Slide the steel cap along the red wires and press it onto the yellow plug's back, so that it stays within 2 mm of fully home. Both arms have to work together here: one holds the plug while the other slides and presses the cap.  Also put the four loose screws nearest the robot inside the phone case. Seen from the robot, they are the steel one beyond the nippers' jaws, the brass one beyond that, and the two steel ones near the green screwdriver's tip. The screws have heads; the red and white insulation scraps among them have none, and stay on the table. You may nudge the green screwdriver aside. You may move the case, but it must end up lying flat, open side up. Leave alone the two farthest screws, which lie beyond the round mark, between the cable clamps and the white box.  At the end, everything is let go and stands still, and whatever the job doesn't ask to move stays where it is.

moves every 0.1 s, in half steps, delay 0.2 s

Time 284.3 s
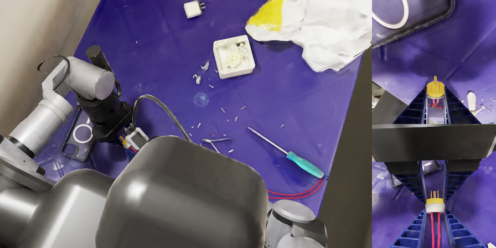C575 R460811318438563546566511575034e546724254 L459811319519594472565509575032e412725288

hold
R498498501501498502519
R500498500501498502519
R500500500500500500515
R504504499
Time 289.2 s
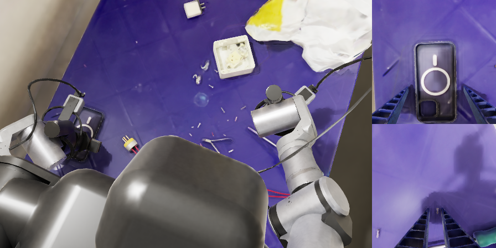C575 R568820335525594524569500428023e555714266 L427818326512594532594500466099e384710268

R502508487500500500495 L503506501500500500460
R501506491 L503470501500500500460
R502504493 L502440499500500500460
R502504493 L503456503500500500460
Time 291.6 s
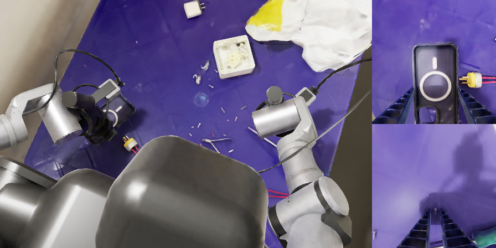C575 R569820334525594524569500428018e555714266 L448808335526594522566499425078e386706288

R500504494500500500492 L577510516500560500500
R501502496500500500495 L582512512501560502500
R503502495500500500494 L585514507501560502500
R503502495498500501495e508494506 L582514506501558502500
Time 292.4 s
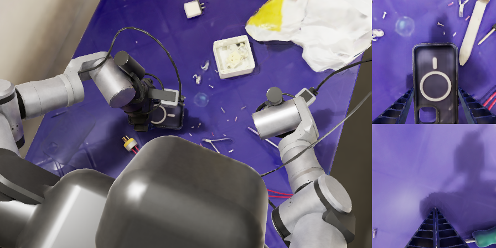C575 R568820334524594524569500428003e558713266 L481816338535594495486500401078e413711309

R492460501 L499518503
R489488504 L500506500
hold
hold
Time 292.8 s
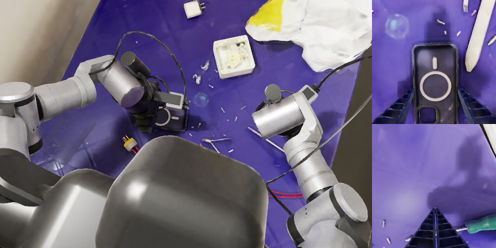C575 R568813333525594523569500428003e563713263 L482820339534594495486500401078e419714309

hold
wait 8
R500500500500500500508 L499502498500502500518
L499502498500502500518
L499500498500500500512
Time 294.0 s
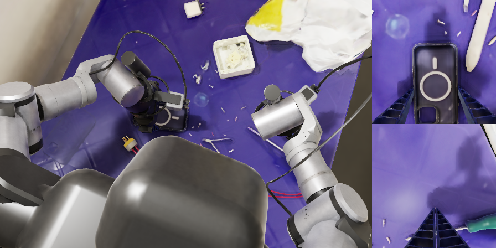C575 R568813333525594523569500428003e563714263 L482820339534594495486500401083e419714309

hold
hold
hold
hold
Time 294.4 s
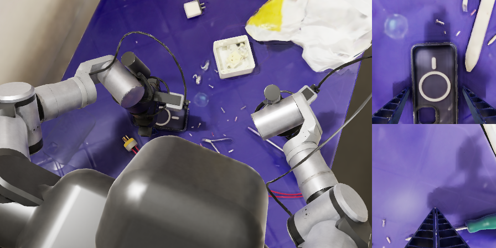C575 R568813333525594523569500428004e563714262 L482820339534594495486500401095e416712309

R448492503505492503500 L484468503
R394484504508482504500 L468436505500496500500
R361490507511468509500 L435434507502484499500
R362496509514460510500 L414448502499474498500
R367500505514456510500 L395460502500468500500
R363500508516456509500 L398460505499466498500
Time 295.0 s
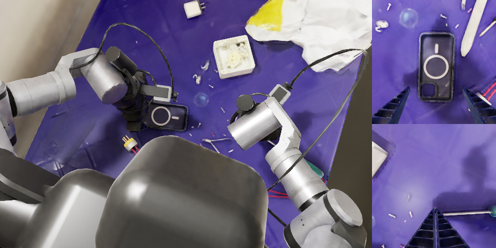C575 R544811334515593535582508443004e561717259 L468809341534594499497500400095e403706308

R365500506516458509500 L395460502500466500500
R364500504514458510500 L396460504500466500500
R368500505514458510500 L396462504500468500500
R371500506516458509500 L393462507500466500500
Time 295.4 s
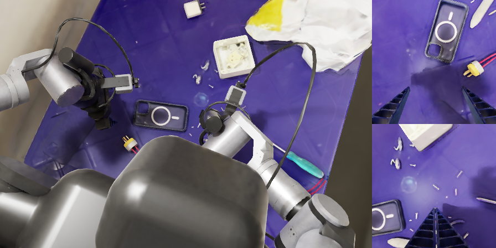C575 R519811335498589546594518469004e556720258 L449801342533594507520500402095e388696302

R409522506510474505500 L439478502500480500500
R442546503504490501500 L485494499
R479534501 L506498500
R497512499
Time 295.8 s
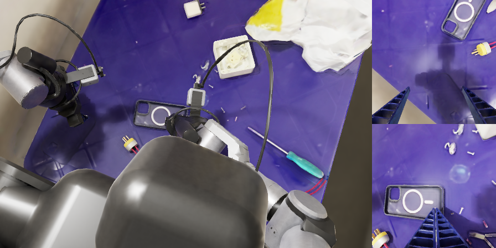C575 R495815337482584552597525494004e548721259 L432796343531594513537500407095e379686297

R504502501
hold
hold
hold
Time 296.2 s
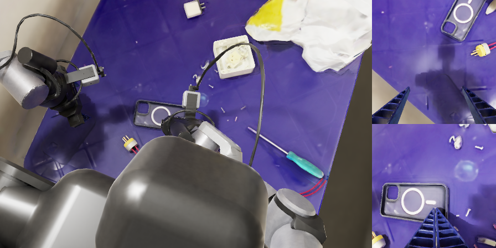C575 R494817336482584551597524494004e544721260 L433795343532594513537500407095e379686297

hold
R499500503500498500514
R501500502500498500512
R500498500500500500507
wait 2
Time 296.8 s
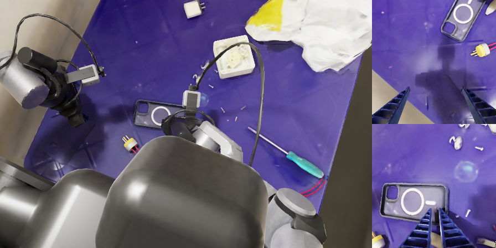C575 R494817337482584551597524495015e544721260 L433795343532594513537500407095e379686297

hold
R522474503499506498500
R542446507499514498500
R580460519499526496500
R610486524498536494500
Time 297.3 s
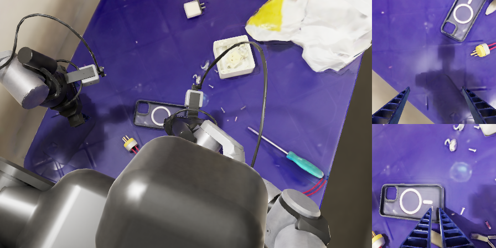C575 R498813336485585551597523491015e547721259 L433795343532594513537500407095e379686297

R633502525497542492500
R629502524497542492500
R630506523497540492500
R629506526499538492500
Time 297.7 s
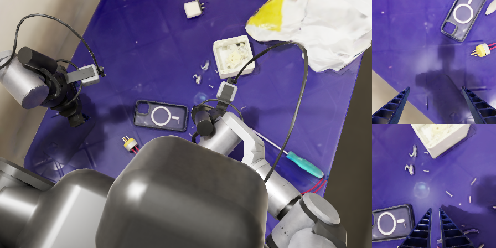C575 R524811341505586551591517462015e554720259 L433795343532594513537500407095e379686297

R584526522500524494500
R534546520499510498500
R508532510
R511508501
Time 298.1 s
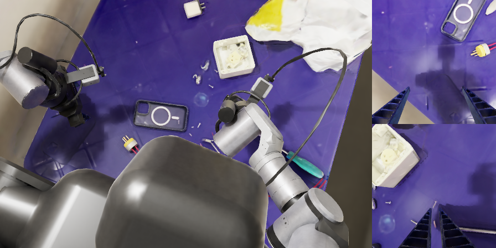C575 R541816346516586549583515447015e553719261 L433795343532594513537500407095e379686297

hold
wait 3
R501508508
R501516515
R501512508500500500496
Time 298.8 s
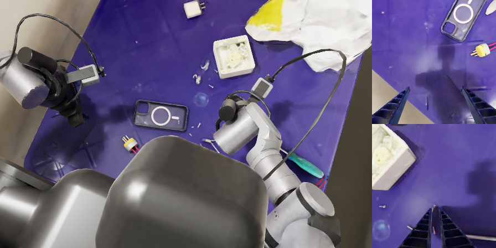C575 R542818346517586548583514446015e550718263 L433795343532594513537500407095e379686297

R505508496
R503506495500500500494
R501504497
R502502499500500500494
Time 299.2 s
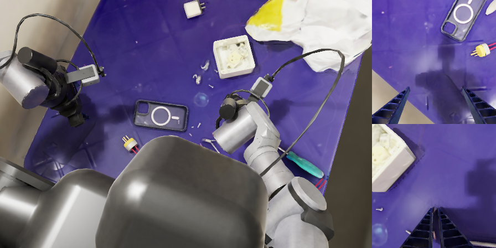C575 R542820347517586548583514446010e547717265 L433795343532594513537500407095e379686297

R500502500500500500495
Re505492509
R498500501e506490511
R499470492
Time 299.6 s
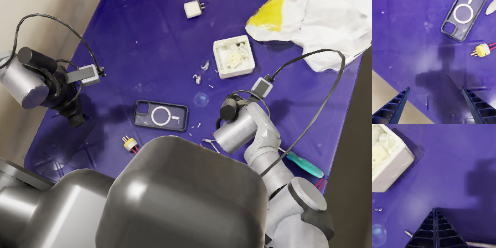C575 R542820348517586548582515445004e549717265 L433795343532594513537500407095e379686297

R495442485500500500504
R487458492
R483488499
R495502497
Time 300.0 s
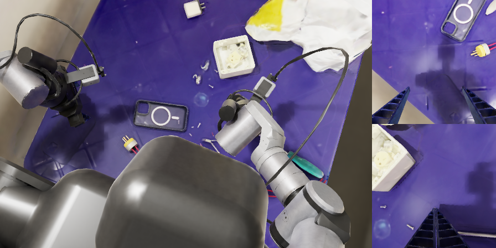C575 R542813346517586549583514446004e555717263 L433795343532594513537500407095e379686297

hold
hold
hold
hold
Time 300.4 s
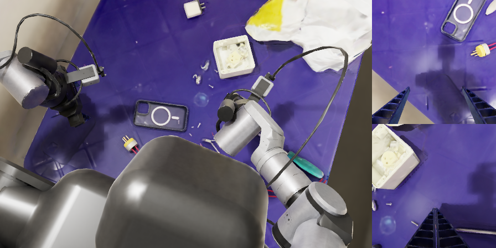C575 R541813346517586549583514447004e556717263 L433795343532594513537500407095e379686297

hold
hold
hold
R455492498504486499508
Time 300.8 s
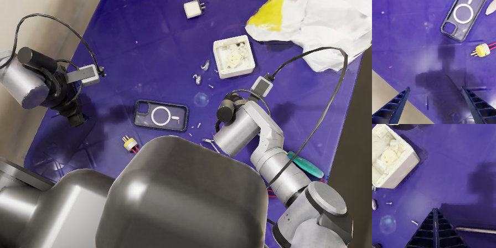C575 R541813345517586548583514446004e556717263 L433795343532594513537500407095e379686297

R406484496506472498500
R384490493509454501500
R395498496513442500500
R406502492512440498500
R403500493512438498500
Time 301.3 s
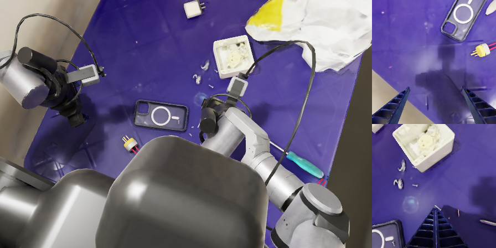C575 R524811345504583556594516470004e555718262 L433795343532594513537500407095e379686297

R401500496514438497500
R405502494514440497500
R429524495508462497500
R455544498503484497500
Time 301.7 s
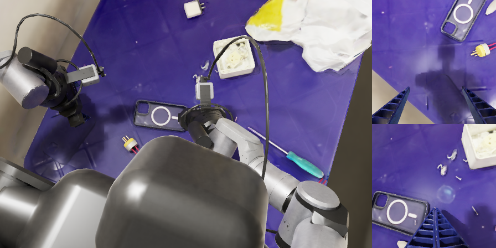C575 R500811344475576559596515522004e553717263 L433795343532594513537500407095e379686297

R480532496
R499512496
R504504499
hold
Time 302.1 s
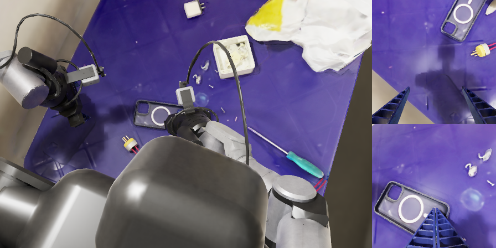C575 R494816344471576559595514529004e546717265 L433795343532594513537500407095e379686297

hold
hold
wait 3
R500500500500500500514
R500500500500500500512
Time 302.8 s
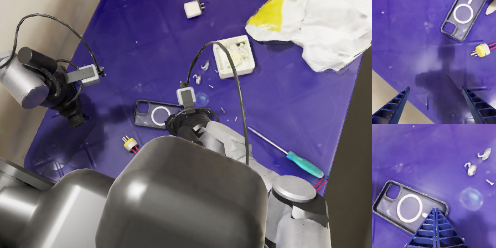C575 R495817344472576559595513529004e546717265 L433795343532594513537500407095e379686297

R500500500500500500506
hold
hold
hold
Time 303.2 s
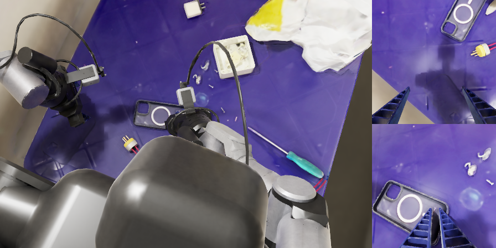C575 R495817343472576559595513529015e549716266 L433795343532594513537500407095e379686297

R521472499497494497500
R541446497493488492500
R583460501491476480500
R606488496487466473500
R635502499485464469500
R633504501485464469500
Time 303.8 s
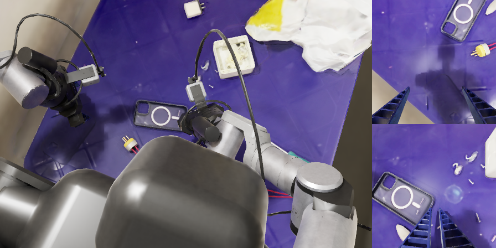C575 R510811341473584547590506543015e559707272 L433795343532594513537500407095e379686297

R586526511493480479500e488504502
R540546518499494490500e456548483
R504536501
R508508504
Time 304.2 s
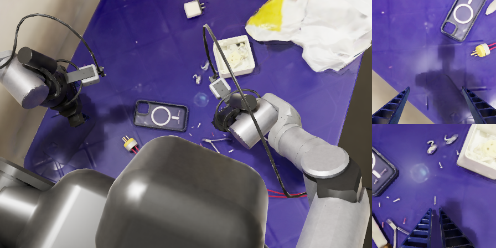C575 R527815342478590537581496558015e561701276 L433795343532594513537500407095e379686297

R505498503
hold
hold
hold
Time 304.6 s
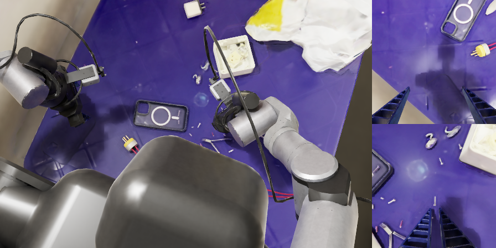C575 R527818342479591537582496557015e556705275 L433795343532594513537500407095e379686297

hold
R496508508
R491516516
R496514506
R507510496
R506506494500500500494
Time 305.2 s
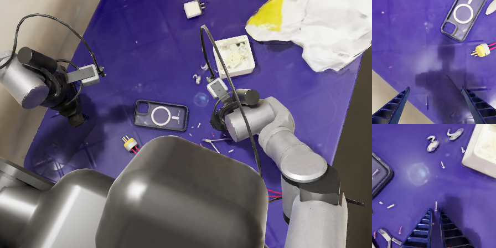C575 R526820344478590537582496557015e552707275 L433795343532594513537500407095e379686297

R500504494498500501494
R501502496500500500492
R501502497500500500494
R501502497500498500495
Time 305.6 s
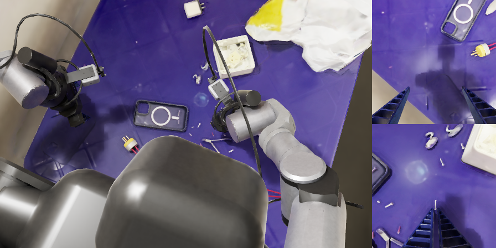C575 R526820343478590537582496557008e552707274 L433795343532594513537500407095e379686297

hold
hold
hold
R500500500500502500504
